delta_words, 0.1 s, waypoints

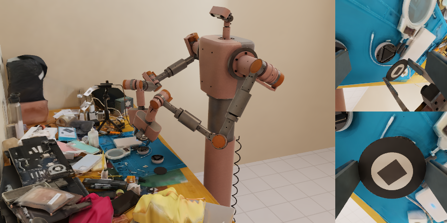R -131 785 1745, 6 99 -10, -95 9 29, 65. L -132 743 1633, -27 82 51, -74 -51 43, 77. Camera 881, 0 34 94, 100 0 0

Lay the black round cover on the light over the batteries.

R left 2 down 5 tipaway 4 tipleft 3 close 5 L tipaway 0 close 1
